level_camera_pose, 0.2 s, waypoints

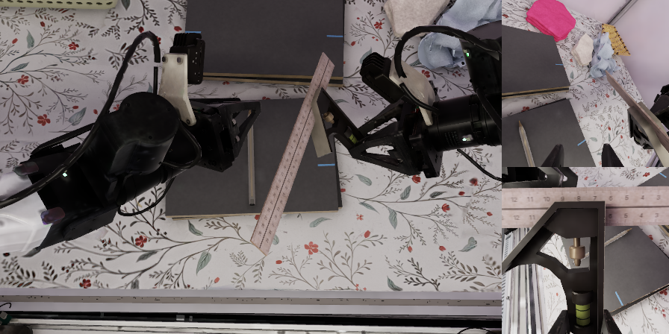R 127 717 256, -84 55 2, 30 42 86, 26. L -17 692 290, 68 43 59, 71 -59 -38, 29. Camera 875, -1 95 30, 100 1 0
R532679314416555502530542586026 L496673322568543559571441462029

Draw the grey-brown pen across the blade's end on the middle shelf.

R539682306429570493523533592000 L494682323546557568588459476029
